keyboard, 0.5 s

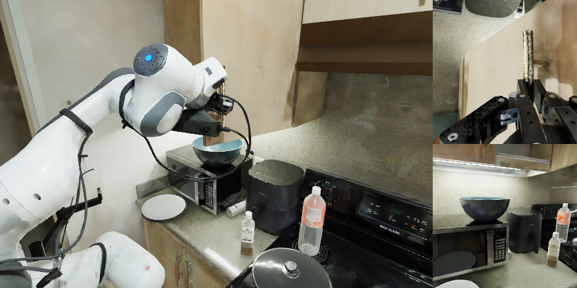R 18 152 729, 40 44 80, -89 0 45, 13. Camera 858, 0 33 94, 100 0 0

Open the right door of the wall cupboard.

> d17 s21 k1 q1 x13
